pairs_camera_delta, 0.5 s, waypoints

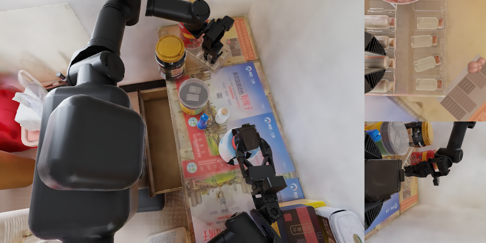R 236 67 720, -9 -87 48, 100 -9 2, 62. L 143 -312 1045, 6 20 98, 78 60 -17, 20. Camera 943, 0 -29 -96

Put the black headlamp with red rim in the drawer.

R: position x=-1 y=-2 z=+0 rotation rx=+0.1 ry=+0.0 rz=-0.1 grip=-18 | L: position x=+0 y=+0 z=-1 rotation rx=+0.2 ry=+0.6 rz=-0.3 grip=-10
